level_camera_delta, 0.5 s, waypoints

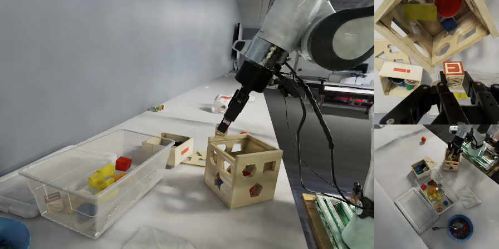R 107 165 568, -36 92 12, -27 2 -96, 30. Camera 357, 2 29 96, 100 -8 0

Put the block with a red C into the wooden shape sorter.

R543495512503513501470
